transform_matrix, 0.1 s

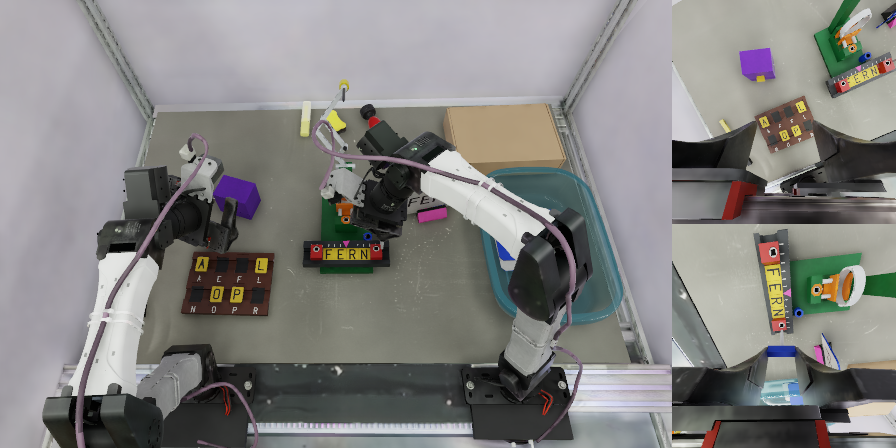R 279 -50 157, 3 37 -93, 99 -11 -1, 44. L 265 276 201, 65 -29 -71, -40 -91 0, 91. Camera -167 8 959, 49 4 -87, 1 -100 -4
right matrix: 0.101 0.994 0.030 0.279 0.923 -0.105 0.369 -0.050 0.371 -0.009 -0.929 0.157; gripper: 0.044
left matrix: 0.647 -0.404 0.647 0.265 -0.285 -0.915 -0.286 0.276 0.707 0.000 -0.707 0.201; gripper: 0.091

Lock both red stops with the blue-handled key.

right matrix: 0.070 0.997 0.030 0.278 0.904 -0.076 0.421 -0.043 0.422 -0.003 -0.907 0.163; gripper: 0.033
left matrix: 0.646 -0.404 0.647 0.265 -0.285 -0.915 -0.286 0.277 0.708 0.000 -0.707 0.202; gripper: 0.092
